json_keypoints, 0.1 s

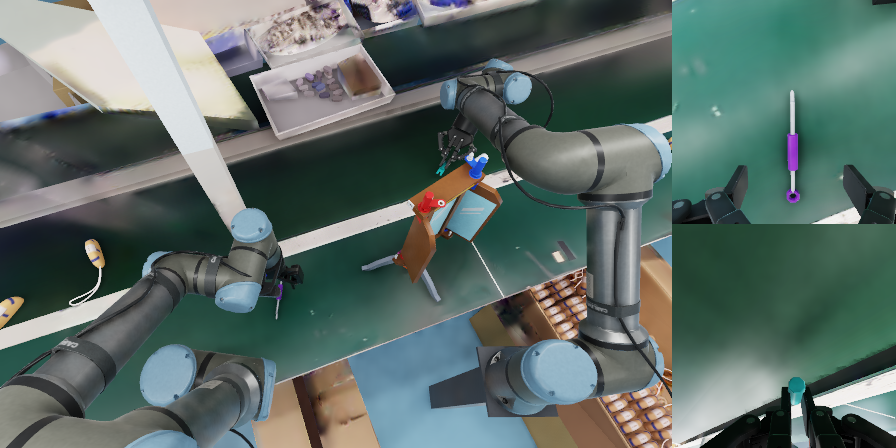R 642 -298 32, -54 40 -74, -57 -82 -2, 13. L 237 211 56, -9 0 -100, 7 100 -1, 87. Camera -80 39 1008, 46 1 -89, -1 -100 -2
{"right": {"points": [706.7, -345.5, 121.0, 651.0, -284.4, 32.5, 632.0, -311.7, 31.8]}, "left": {"points": [247.0, 211.7, 175.8, 240.6, 264.7, 55.7, 232.6, 157.6, 56.8]}}

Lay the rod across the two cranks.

{"right": {"points": [706.8, -345.5, 120.9, 647.3, -289.8, 32.3, 635.8, -306.4, 31.9]}, "left": {"points": [245.3, 210.7, 160.0, 237.8, 243.8, 40.3, 233.0, 178.5, 40.5]}}
